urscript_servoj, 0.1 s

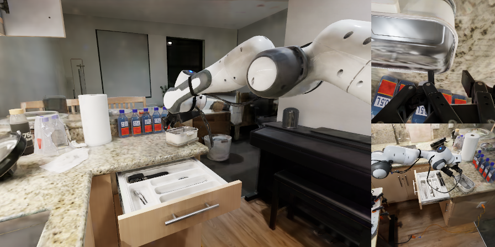R joints 6 58 0 -57 3 151 -15, 918 100 106, 58 8 -81, -31 94 -13, 41. Camera 30 451 344, 87 -44 -22, -46 -89 -2
servoj([0.1097, 1.0169, -0.0051, -0.9882, 0.0478, 2.6418, -0.2603])
rq_move(132)

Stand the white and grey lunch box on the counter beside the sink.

servoj([0.1150, 1.0290, -0.0131, -0.9677, 0.0444, 2.6222, -0.2616])
rq_move(131)
